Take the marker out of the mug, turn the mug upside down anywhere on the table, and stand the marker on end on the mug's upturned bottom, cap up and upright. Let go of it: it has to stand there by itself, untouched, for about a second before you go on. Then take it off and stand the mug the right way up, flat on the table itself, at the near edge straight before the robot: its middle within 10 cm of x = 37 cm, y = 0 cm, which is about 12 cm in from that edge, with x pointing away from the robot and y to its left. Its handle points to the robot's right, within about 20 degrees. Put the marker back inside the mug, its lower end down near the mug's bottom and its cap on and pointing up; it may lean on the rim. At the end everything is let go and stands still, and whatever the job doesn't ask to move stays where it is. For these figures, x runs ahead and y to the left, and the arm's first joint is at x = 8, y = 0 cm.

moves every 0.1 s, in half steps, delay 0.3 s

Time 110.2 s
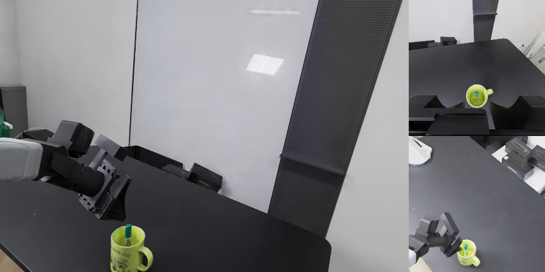C517 R460595384557558559572500431060

hold
hold
hold
hold
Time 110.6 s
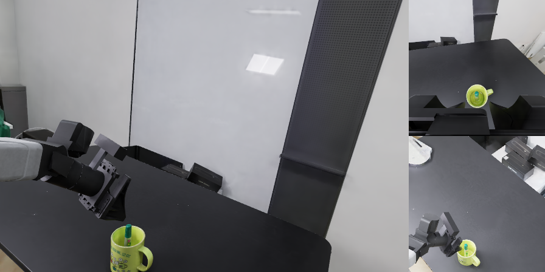C517 R460595384557558559572500431060

hold
hold
hold
hold
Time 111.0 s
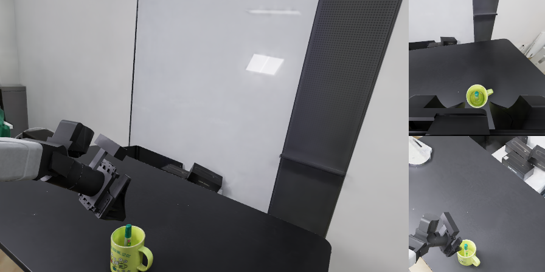C517 R460595384557558559572500431060

hold
hold
hold
hold
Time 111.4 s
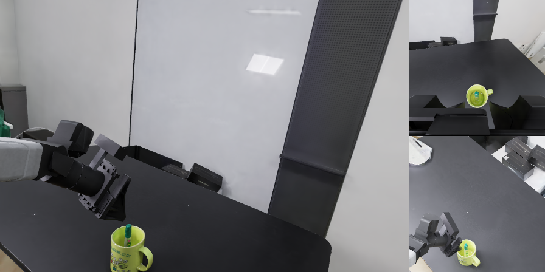C517 R460595384557558559572500431060

done
